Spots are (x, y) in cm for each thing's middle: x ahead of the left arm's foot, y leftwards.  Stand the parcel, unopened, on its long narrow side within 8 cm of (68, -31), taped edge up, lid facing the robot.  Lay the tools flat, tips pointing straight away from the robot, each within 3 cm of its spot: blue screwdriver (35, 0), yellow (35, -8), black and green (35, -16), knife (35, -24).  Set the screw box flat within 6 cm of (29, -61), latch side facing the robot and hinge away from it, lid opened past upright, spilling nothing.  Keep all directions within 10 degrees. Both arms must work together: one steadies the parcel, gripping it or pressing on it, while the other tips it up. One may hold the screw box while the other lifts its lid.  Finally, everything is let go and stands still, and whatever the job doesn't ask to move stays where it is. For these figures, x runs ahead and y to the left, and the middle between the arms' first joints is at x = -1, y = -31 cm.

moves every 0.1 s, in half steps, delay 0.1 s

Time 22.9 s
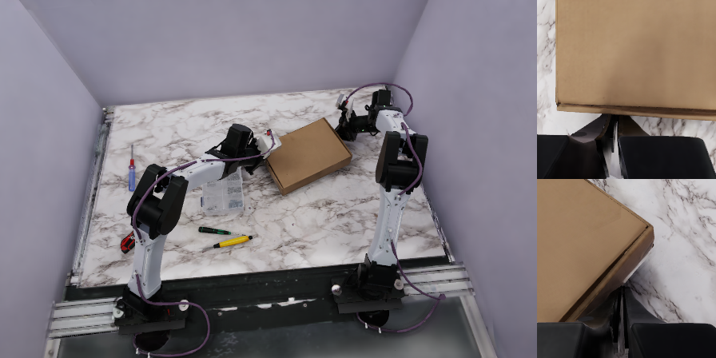C561 R554727425420551532538501592000 L493728398564563544545515412000

R431420541538480527500 L484402571546516502500
R425406542546476528500 L480398571550518504500
R423402542548474528500 L481398567552520506500
R423400540552474526500 L481394563554522508500
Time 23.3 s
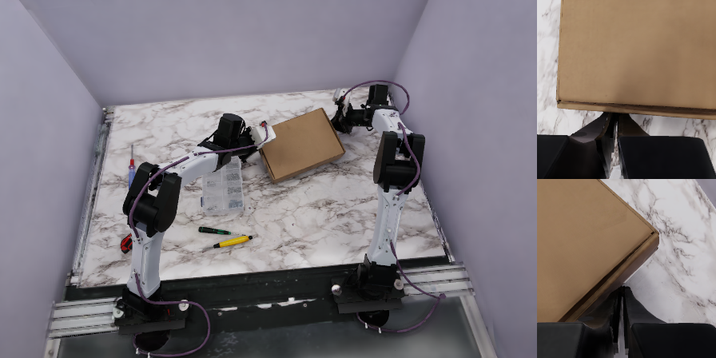C561 R549720432418543538535486593000 L487720408563558551541531414000

R423400538554474522500 L483390561556522508500
R423400532557474520500 L485386559560524507500
R424404528559474517500 L485382559562526507500
R424410522559476515500 L486376557564528505500
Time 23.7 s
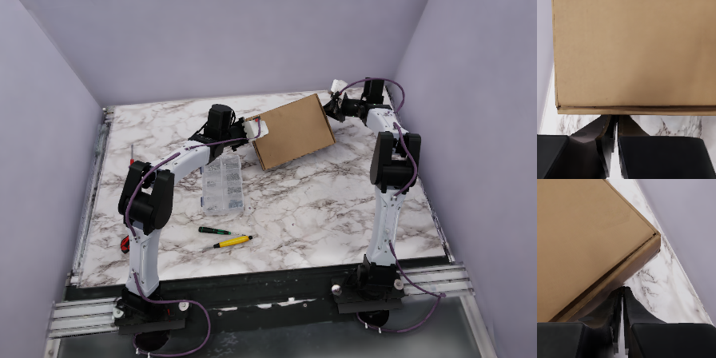C561 R542709440414529542531466589000 L480713418561553558532551420000

R424414522561478511500 L486372555566530505500
R425420516562478509500 L488374547568532505500
R425420516562480505500 L491382541568532507500
R427426512562482503500 L495388536566532507500
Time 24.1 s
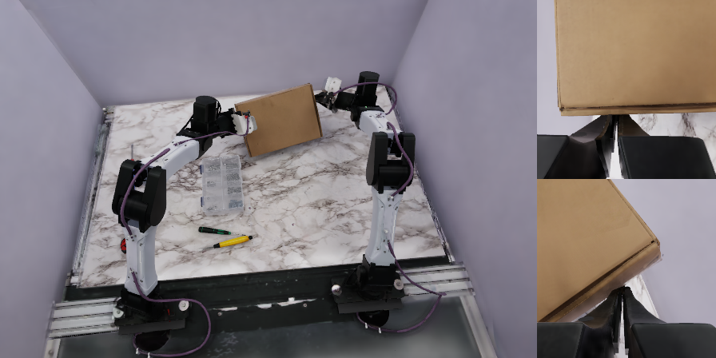C561 R535700445412516544529445578000 L471704427562543566522571433000

R427438512560484501500 L498394530566534507500
R427450510560488499500 L498402526566534507500
R427460512560492497500 L500412522564536509500
R425474514561496493500 L501428518562536509500
